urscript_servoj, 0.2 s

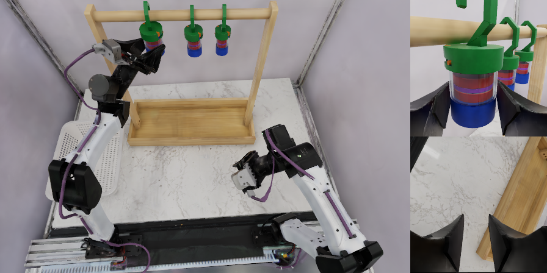R joints 17 61 68 -76 -44 -102, 176 -150 243, 4 74 -67, 76 41 50, 33. L joints -15 106 94 51 27 -19, 498 88 496, 57 -61 55, -73 -69 -1, 56. Camera -105 -36 965, 50 -2 -87, -6 -100 -1
servoj([0.2897, 1.0644, 1.1885, -1.3227, -0.7724, -1.7854]) # right
rq_move(158) # right
servoj([-0.2581, 1.8537, 1.6420, 0.8867, 0.4683, -0.3233]) # left
rq_move(89) # left

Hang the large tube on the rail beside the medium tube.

rq_move(156) # right
servoj([-0.2493, 1.8941, 1.6899, 0.8662, 0.4690, -0.3341]) # left
rq_move(208) # left
